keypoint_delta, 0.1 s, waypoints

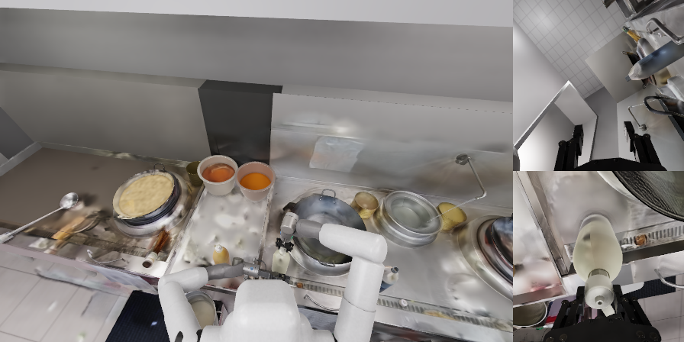R 141 1038 461, -1 100 1, 93 1 -37, 35. L 146 1059 320, 96 -9 -28, 23 83 50, 51. Camera 1324, 0 71 70, 100 0 0

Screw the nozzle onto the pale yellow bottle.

R500504500533501487469500512 L499501501502504502499496498
